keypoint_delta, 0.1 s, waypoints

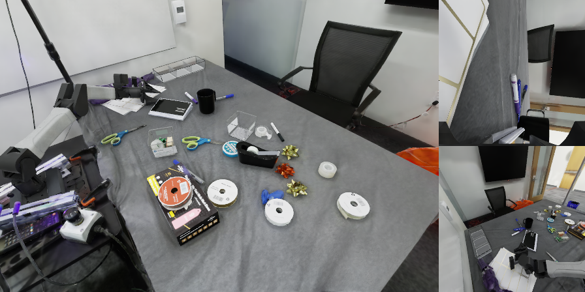R -358 567 1032, 90 25 36, 26 -97 4, 49. Camera 608, -4 67 74, 100 5 0

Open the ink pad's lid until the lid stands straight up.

R508495497500505497502496497
